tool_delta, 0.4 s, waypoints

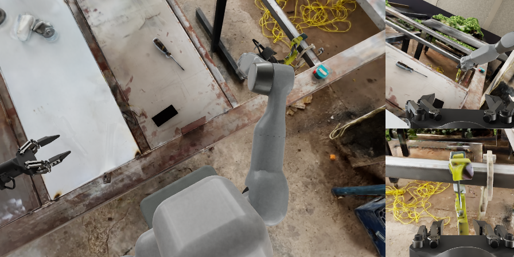R 429 1145 707, 63 60 50, 62 0 -79, 51. L -383 756 176, 76 32 57, 65 -40 -65, 88. Camera 1103, 0 96 28, 100 0 0

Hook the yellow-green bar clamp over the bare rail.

done
